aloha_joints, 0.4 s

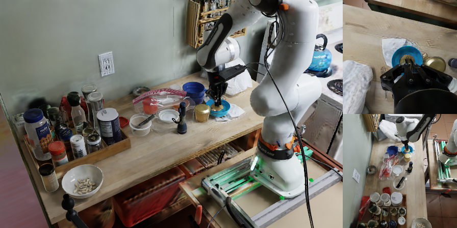R joints -6 4 -1 -149 -5 142 -14, 383 -54 57, -20 -3 -98, -18 98 0, 12. Camera -549 781 915, 68 -42 -60, -53 -85 0
[-0.097, 0.072, -0.017, -2.596, -0.085, 2.476, -0.238, 0.14]

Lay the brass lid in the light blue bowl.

[-0.095, 0.125, -0.020, -2.606, -0.097, 2.540, -0.216, 0.00]
